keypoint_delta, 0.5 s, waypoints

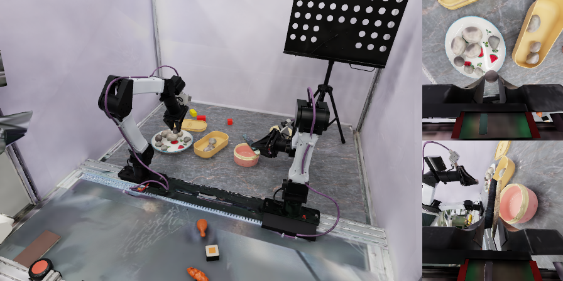R 194 713 1014, -80 18 58, 36 90 22, 32. L -158 694 1131, 18 92 34, 91 -2 -42, 32. Camera 817, 0 56 83, 100 0 0

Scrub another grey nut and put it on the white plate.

R500500500512529507488471493 L498492500479501506537501480
